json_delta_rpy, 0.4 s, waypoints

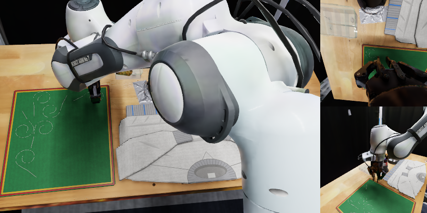R 592 314 63, 1 1 -100, -99 -16 -2, 24. Camera -8 214 856, 57 -10 -81, -6 -100 8

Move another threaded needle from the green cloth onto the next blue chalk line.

{"arm": {"position": {"x": 35.6, "y": 54.3, "z": -28.4}, "rotation": {"roll": -0.7, "pitch": 0.9, "yaw": 22.7}}}
